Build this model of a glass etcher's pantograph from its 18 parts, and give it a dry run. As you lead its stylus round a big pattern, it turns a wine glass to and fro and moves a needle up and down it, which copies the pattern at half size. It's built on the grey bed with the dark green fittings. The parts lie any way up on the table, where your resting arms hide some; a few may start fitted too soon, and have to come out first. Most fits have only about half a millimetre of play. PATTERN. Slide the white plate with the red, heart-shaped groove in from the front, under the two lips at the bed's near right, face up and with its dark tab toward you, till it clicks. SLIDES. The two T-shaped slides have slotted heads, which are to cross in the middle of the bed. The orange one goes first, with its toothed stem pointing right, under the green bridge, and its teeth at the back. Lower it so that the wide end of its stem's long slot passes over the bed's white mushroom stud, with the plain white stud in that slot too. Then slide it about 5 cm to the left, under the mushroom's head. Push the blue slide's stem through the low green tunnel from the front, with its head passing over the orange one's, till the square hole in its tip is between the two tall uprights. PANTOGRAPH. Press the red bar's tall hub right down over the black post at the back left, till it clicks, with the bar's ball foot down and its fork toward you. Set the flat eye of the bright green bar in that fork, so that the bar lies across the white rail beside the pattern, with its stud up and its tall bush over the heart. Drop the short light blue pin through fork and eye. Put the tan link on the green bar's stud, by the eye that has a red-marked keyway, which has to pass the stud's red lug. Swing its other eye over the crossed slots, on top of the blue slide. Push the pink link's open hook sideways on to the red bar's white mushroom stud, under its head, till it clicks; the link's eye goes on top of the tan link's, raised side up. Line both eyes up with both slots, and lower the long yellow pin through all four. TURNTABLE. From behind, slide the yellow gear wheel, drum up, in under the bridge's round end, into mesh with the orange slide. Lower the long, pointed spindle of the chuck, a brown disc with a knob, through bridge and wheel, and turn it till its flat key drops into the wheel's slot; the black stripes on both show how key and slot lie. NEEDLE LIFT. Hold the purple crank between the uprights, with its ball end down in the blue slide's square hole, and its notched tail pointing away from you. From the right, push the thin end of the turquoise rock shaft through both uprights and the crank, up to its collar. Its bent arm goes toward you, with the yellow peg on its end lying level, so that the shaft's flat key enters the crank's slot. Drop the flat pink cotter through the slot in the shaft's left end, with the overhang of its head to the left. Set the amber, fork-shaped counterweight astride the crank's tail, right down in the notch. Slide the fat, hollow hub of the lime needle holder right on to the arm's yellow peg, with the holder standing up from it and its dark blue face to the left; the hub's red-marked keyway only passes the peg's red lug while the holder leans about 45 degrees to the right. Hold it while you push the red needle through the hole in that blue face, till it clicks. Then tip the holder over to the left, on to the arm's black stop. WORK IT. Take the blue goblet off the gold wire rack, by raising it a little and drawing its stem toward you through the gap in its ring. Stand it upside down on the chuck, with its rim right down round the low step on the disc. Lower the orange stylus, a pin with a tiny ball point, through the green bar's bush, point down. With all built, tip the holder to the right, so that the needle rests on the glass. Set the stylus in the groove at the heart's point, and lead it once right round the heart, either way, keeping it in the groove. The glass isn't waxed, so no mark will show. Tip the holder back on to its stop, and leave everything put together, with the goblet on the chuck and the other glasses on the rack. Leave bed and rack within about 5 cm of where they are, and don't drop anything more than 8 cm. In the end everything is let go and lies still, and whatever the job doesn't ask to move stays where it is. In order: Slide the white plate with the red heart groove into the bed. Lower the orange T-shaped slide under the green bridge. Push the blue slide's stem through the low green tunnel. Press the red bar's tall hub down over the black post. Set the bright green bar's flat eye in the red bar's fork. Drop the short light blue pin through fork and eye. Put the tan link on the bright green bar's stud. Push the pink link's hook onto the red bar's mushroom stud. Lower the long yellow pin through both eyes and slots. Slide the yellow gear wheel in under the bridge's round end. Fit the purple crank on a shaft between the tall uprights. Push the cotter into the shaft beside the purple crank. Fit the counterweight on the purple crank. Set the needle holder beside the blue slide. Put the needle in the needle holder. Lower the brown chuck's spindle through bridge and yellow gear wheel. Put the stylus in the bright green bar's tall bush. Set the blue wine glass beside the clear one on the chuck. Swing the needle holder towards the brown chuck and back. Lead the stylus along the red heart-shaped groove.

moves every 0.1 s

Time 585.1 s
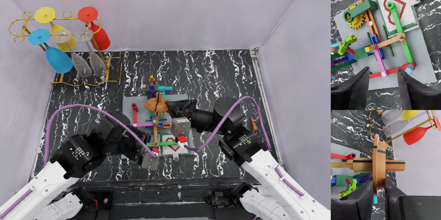C568 R499633305406518530506423564015 L481656283565574514473541413041

R495512488534488499490 L479481493486488492500
R495513489534489499490 L482476502482487491500
R495514490533489500490 L494474514481487491500
R495512491532490501490 L507468523482489491500
